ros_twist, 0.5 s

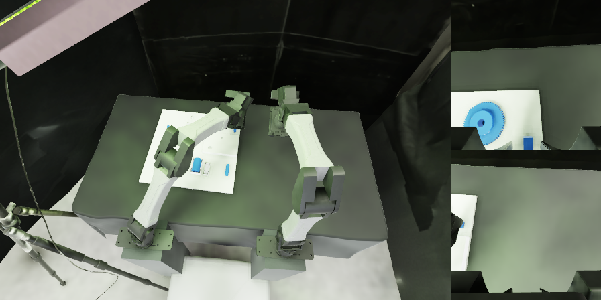R 378 -212 151, 50 0 -86, 0 -100 0, 32. L 489 -51 51, 66 -6 -75, -9 -100 0, 34. Camera -170 -43 932, 52 3 -86, 6 -100 1

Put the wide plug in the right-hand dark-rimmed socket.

right_twist: {linear: {x: 0.000, y: 0.000, z: 0.000}, angular: {x: 0.00, y: 0.00, z: 0.00}}
right_gripper: {position: 0.032}
left_twist: {linear: {x: -0.002, y: 0.001, z: -0.007}, angular: {x: 0.01, y: 0.01, z: 0.01}}
left_gripper: {position: 0.034}
